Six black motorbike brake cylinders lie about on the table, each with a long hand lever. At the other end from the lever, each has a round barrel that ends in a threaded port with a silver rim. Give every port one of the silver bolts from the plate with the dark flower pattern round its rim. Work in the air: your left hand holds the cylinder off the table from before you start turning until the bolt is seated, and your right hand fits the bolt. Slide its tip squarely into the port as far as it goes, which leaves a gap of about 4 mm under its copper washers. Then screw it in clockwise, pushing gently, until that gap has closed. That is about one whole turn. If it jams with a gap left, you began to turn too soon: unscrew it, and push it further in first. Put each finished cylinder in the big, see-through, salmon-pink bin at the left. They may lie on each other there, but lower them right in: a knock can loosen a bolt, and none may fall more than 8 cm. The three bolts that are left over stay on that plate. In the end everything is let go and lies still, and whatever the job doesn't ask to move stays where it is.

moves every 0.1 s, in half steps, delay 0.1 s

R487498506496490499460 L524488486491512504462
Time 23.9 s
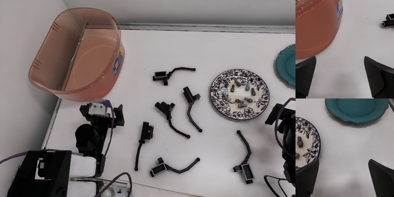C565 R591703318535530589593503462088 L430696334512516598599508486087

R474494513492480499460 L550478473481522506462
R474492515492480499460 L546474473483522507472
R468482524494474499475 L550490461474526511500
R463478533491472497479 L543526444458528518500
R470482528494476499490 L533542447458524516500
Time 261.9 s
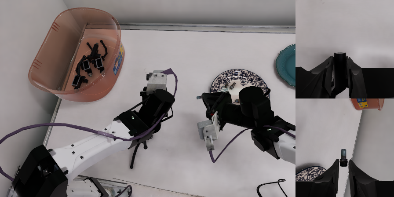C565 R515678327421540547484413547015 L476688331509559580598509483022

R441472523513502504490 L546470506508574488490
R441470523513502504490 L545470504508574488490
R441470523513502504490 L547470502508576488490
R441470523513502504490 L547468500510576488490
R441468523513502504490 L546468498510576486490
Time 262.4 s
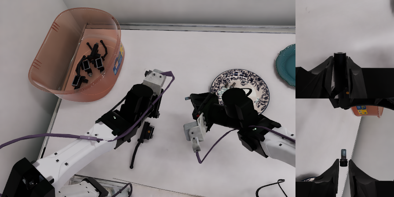C565 R507678327421541546481413545015 L475687331532561572589508454022

R445472522513502504490 L544468496510578486490
R447472522511502504490 L542468494510578488490
R449474519511502506490 L541466491510578488490
R449474519511504506490 L543462488510580488490
R450474517511504506490 L543454490510580486490
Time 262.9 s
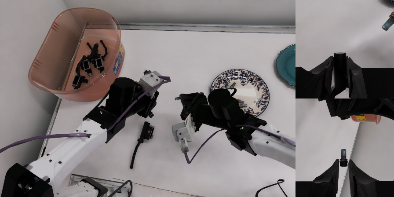C565 R498678327421541545479412543015 L473687331555564554566506425022

R455474518511504506490 L544448496512578486490
R463470519510502508490 L545454500512564486490
R467470520510502508490 L542462496510560486490
R467472518510502508490 L539466493508558486490
R466474516510502508490 L536464496505556485490
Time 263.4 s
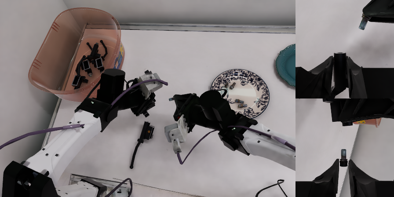C565 R494678327421542546478412543015 L473684331568563537544506410022

R464476515510502508490 L532462498507556484490
R464474515510502508490 L532464496507560484490
R464472517510502508490 L531466494505556485490
R468470516510502508490 L533470494505544483490
R475470517508502509490 L533474492505532481490
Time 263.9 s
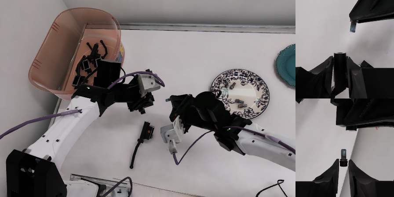C565 R491679327421542546478412542015 L473681331574565519519506402022

R479472516508504509490 L533476494503524481490
R479472516508502509490 L533474500503518481490
R480474516508502509490 L533474504505516481490
R480474514508502509490 L534472508504514479490
R482476513507502507490 L532472508505512481490
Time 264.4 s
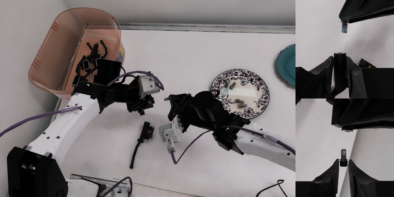C565 R490678328421541546479412542015 L474682330575564514514505401022

R487480508507502505490 L526476508505510483490
R495488505 L519480505504508487490
L514486501503506491490
L508492501501504494490
R502506500
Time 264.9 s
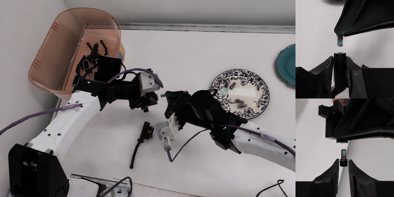C565 R488674330421536549482410539015 L477678331581558512510507401022

R502506498
R502506498 L498504498
R502504498 L496506499
R502504498 L496506499
R502504498 L496506499
R502504498 L498504498
R502504498 L498504498
R502504498 L498504498
R502504498 L498504498
R502504498 L498504498
R502504498 L497504496
R502504498 L498504498
R502504498 L498504498
R499506496 L501504496
R497506492498498500490 L505504493
R494508491 L506504491498502502490
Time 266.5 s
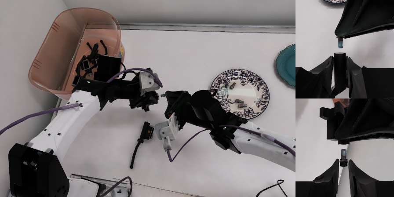C565 R487674329421537549482410539015 L478678331581557511509507401022

R494508491498496500490 L510504490
R494508491 L512504488
R494508491 L512504488498504502490
R497508492 L508504490
R497510494 L506504491
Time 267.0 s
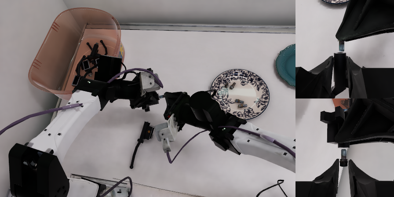C565 R486674328420537548482410539015 L478678331581557511508507401022

R499510496 L505504493
R502510498 L505504493
R500508498 L505504493
R499510496 L503504493
R500508498 L503502493
R500506498 L503502495
hold
